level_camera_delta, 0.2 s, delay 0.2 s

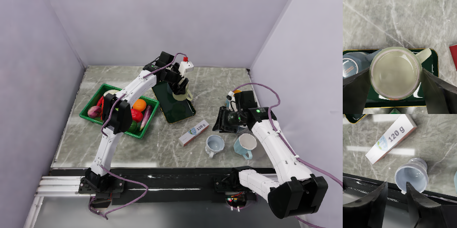R 228 696 345, -32 87 38, 94 35 -2, 36. L 70 711 605, 74 61 26, 36 -4 -93, 85. Camera 863, 2 86 51, 100 -2 0

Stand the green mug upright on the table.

R481487511501498516501 L499423497497494489458
